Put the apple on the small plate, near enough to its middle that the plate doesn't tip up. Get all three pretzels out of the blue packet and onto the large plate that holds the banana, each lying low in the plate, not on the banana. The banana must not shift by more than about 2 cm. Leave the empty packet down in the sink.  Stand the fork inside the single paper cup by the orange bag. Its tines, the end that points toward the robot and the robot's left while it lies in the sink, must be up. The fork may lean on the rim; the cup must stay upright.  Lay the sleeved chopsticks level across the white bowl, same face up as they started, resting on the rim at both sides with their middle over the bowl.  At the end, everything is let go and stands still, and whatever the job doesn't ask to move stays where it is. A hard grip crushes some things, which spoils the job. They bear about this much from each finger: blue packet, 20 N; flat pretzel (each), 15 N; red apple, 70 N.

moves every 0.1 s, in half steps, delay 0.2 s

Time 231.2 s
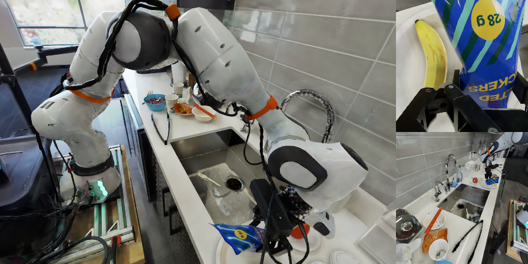C535 R547646320462592500489496599064e478525364

R483500483487504519500
R482502484487502519500
R482502484487502519500
R482502484488502517500
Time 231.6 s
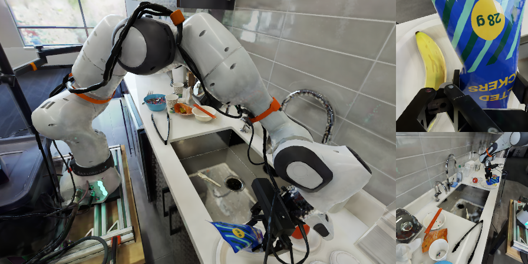C535 R544645320454589499489495599064e479527364

R482502484488502517500
R482502481487502519500
R482502481487502519500
R485500481487502519500
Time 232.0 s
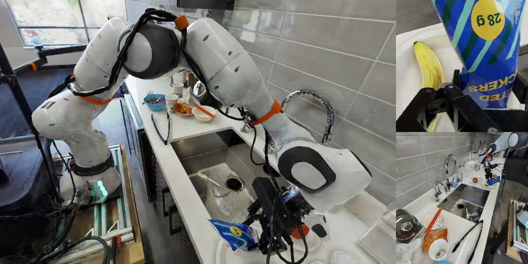C535 R541645321447585499489495599064e481529364

R488500482487502519500
R493498482487502519500
R500496482485502520500
R505496481485502520500
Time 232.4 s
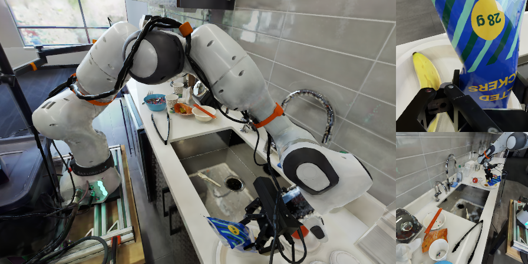C535 R538645321440580498489494599064e483533364

R506496479485502520500
R508488478485500517500
R509480477484500515500
R510456481486500509500
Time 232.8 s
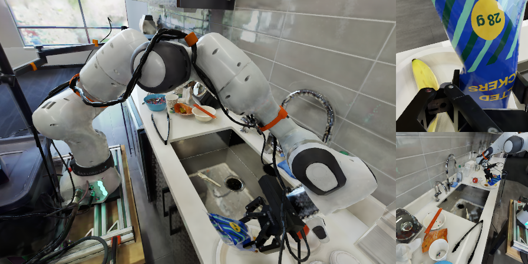C535 R538643322432574497490494599064e486538364

R513434487487502500500
R516426507490502485500
R519424526492502471500
R518424547496504460500
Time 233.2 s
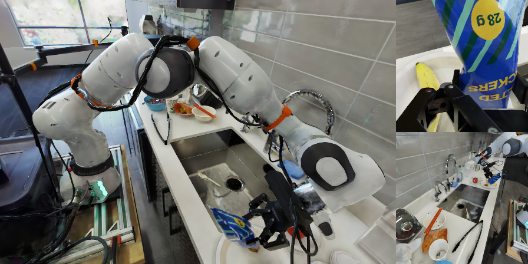C535 R540638322430571496489495599064e487539365

R515430563496504451500
R508434573500506449500
R503438580501508448500
R491460562500508462500
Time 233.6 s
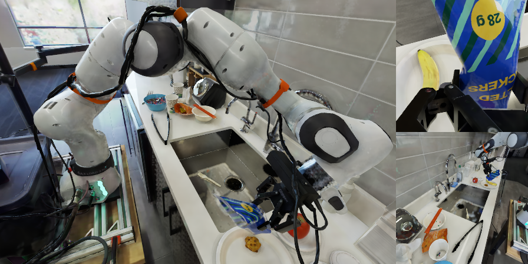C535 R546627327443582495487498599064e480527368

R480480539500508474500
R478500518497506484500
R485512507497506490500
R490514503497506493500
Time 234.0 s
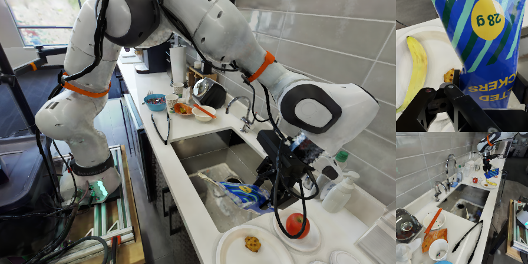C535 R547619335458590497487498599064e470515372

R494510502495506494500
R494504502496506495500
R496498501497504497500
R496496498
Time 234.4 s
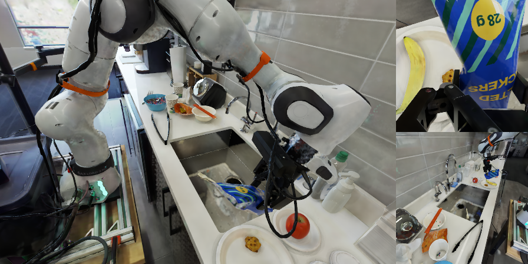C535 R546621336460591497489499599064e468513372

R498496494
R499498493
R499502493
R501502494
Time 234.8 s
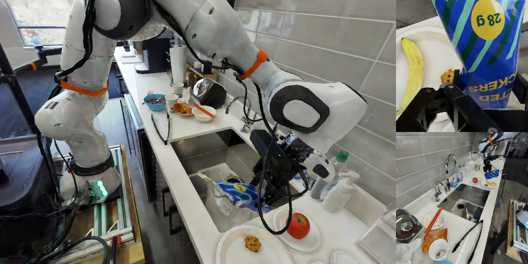C535 R546620337461592498491499600064e466511372

R502504496
R503502497
R503502497
R503502497
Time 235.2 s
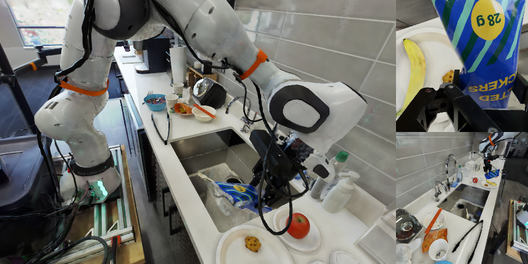C535 R545620336461592497491499600064e466511371

R512518521502492490500
R521532545506484482500
R523544566509478477500
R517546581513474474500
R514542587516472472500
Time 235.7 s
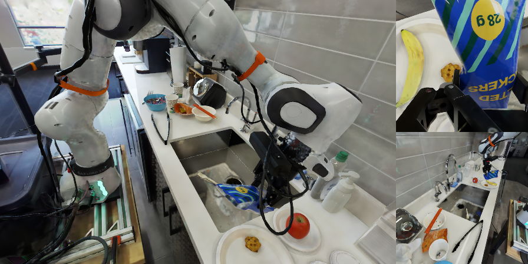C535 R549623338466594495487500599064e466511372

R512540588517472471500
R511538586519472472500
R511536584519472472500
R512538581517470471500
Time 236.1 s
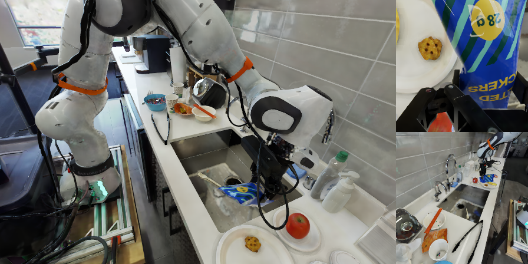C535 R554632350480598496474499597064e464509374

R513538580517470471500
R512538581517472471500
R513538580517472471500
R512540575516472472500
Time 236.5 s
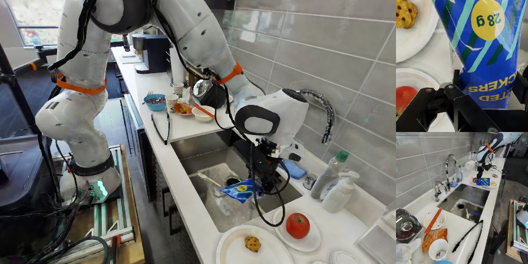C535 R558639362495600501461497592064e462508376

R514542571514472473500
R514550561512476477500
R517560553511478478500
R517572543509482482500
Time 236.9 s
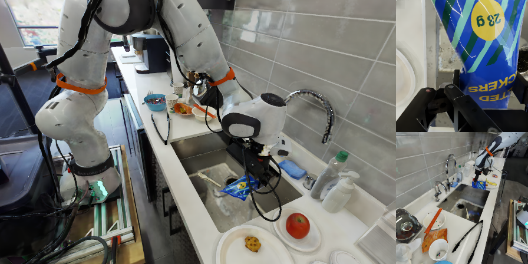C535 R560645375509599508449498586064e463508377

R518580535509484485500
R516588526507488489500
R515592519505490491500
R516598513503494495500
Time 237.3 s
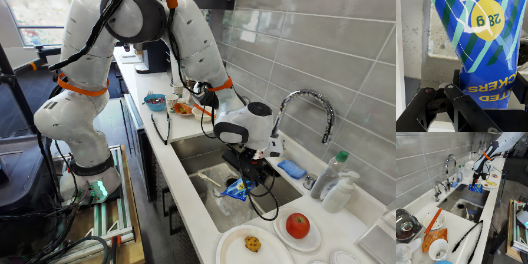C535 R562654384517598513442500581064e467512377

R516600510
R520604509
R525606508
R525608508
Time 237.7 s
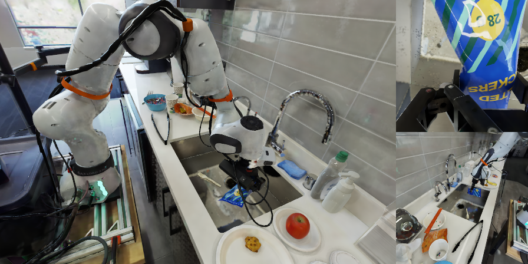C535 R562666387519597514440500580064e475519376

R523610507
R522606505
R522600505
R521586501
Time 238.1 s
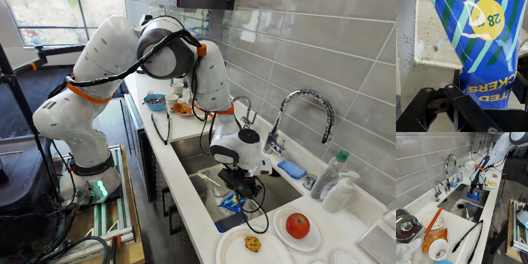C535 R563680389519597515440500580064e482529375

R520572496
R518550493500498497524
R515532490499498498524
R512520490499498498521
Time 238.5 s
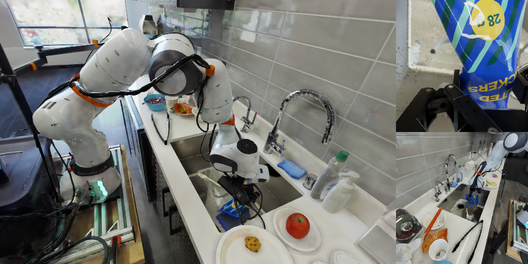C535 R564690391519597515440499580065e487537375

R511514491500498500511
R508512491
R505514491
R502514493
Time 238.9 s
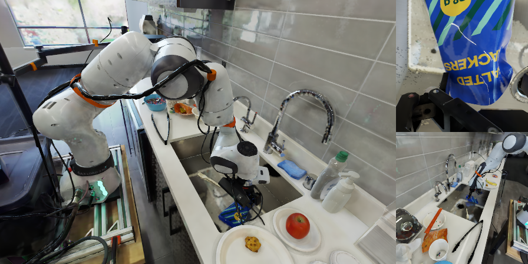C535 R565692391520597515440500580088e488540375

R501512494
R500508497
R500504497
hold
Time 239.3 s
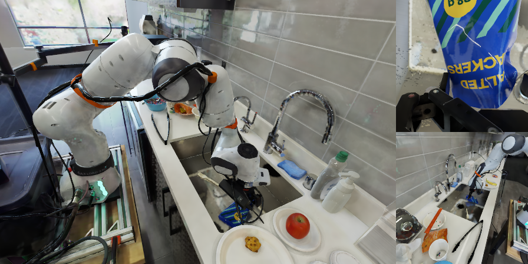C535 R565693390520597515439500580088e489541375

hold
R497496503
R496496501
R497496500
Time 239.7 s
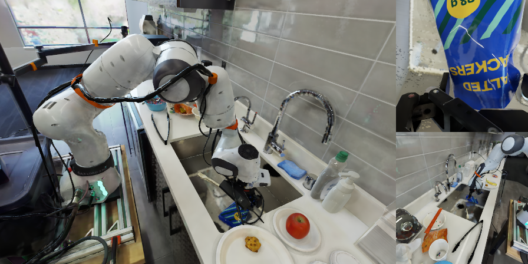C535 R566694389519597515439500579088e489542375

R497496500
R489454493
R480412488500498500500
R467380498496486501500
R452362508493474503500
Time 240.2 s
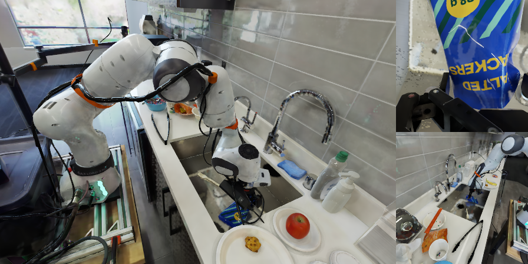C535 R566693389519597515439500579088e488540375

R440362521488464507500
R432368527486456509500
R441408520488466507500
R451444506491478505500
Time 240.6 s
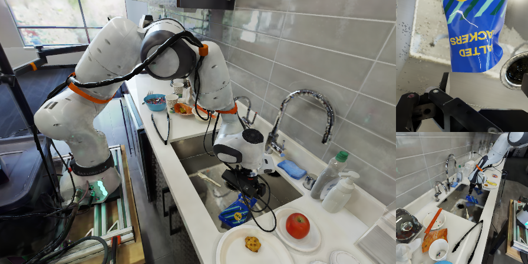C535 R564676391517597515430501572088e481528378

R462476492493490503500
R470496486494494502500
R477500485496496501500
R483498488496496501500
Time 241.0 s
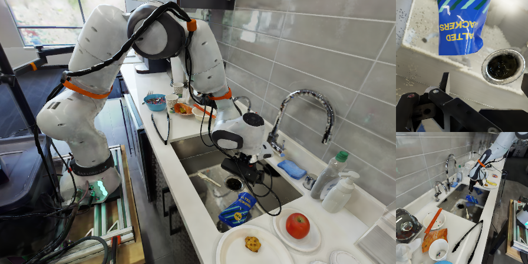C535 R560667395513598514424501564088e475519381

R488494492
R493492495
R499492498
R500494500
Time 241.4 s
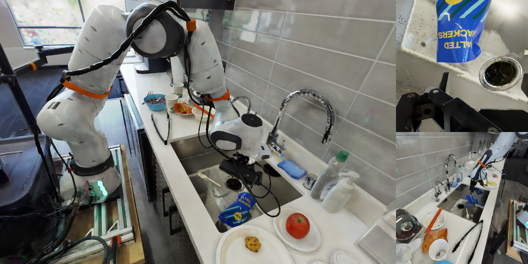C535 R558668393512599512422501562088e474519381

hold
hold
R503504500
R504504502
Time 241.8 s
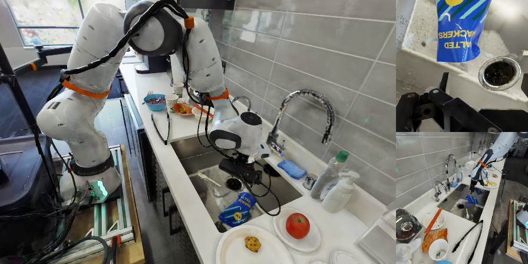C535 R557667393512599512422502562088e474518381

R504504502
R504504502
R504504502
R504504502
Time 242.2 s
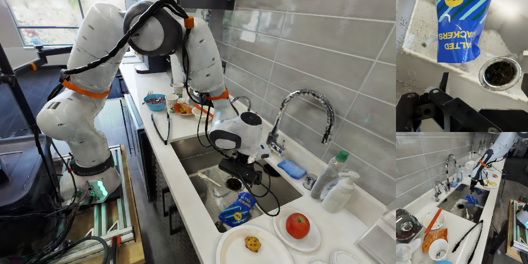C535 R557667393512599512422502563088e474518381

R503504503
R503504503
R501504502
R503504500
R502504499
R502504499
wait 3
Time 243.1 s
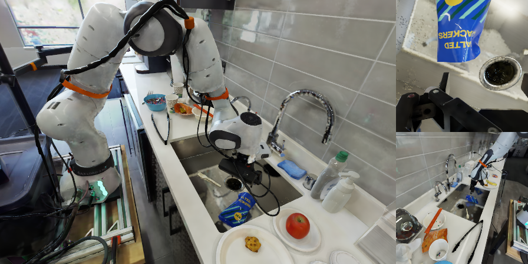C535 R557667393512599512422502563088e474518381

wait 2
R497506513497488500500e503504503
R480522539492462499500e508508516
R453546579484422500500e513518536
R420572617480382501500e517526559
